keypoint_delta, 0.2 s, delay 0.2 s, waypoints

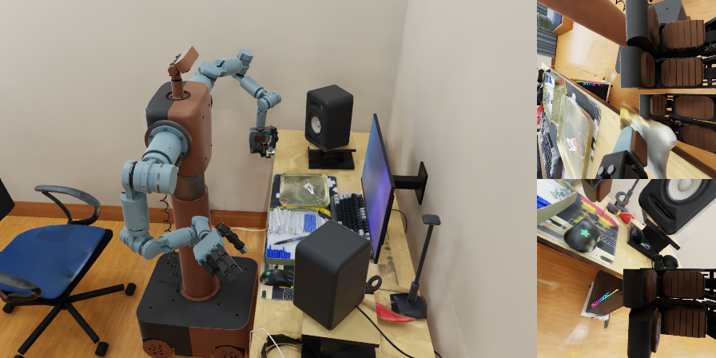R -101 1134 1157, 73 68 -4, 7 -1 100, 145, tips -79 -43 124, -126 -204 92, -101 -217 86, -14 -82 62, 5 -92 53. L 4 1248 2036, 28 37 -89, -44 87 22, 6, tips -66 84 97, -68 103 101, -41 100 91, -12 82 60, 8 92 54. Camera 1272, 0 56 83, 100 0 0

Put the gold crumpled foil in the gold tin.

R529492499503519530454520518t500498499i503505505m503505505 L522477479478515505471524501t499499501i500501500m500500500r500500500l500500499
